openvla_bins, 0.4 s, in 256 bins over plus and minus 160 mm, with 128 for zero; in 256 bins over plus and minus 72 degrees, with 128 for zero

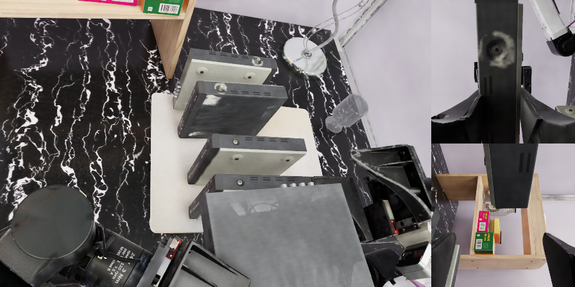R 174 44 484, -95 -3 -31, 29 -45 -84, 87. L 15 154 363, 86 50 4, -29 43 85, 33. Camera 697, 29 -44 -85

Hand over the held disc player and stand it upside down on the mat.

128 129 128 128 128 127 254 128 128 128 129 128 128 0
